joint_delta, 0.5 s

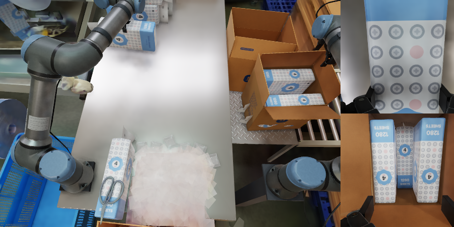R joints -92 -93 -96 -82 90 -95, 505 -623 588, -1 1 -100, 100 5 -1, 88. L joints 69 -41 46 -94 -90 74, 803 308 476, -1 0 -100, -99 11 1, 74. Camera -201 27 1415, 44 2 -90, 3 -100 -1

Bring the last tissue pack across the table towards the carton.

L501496496503500500460
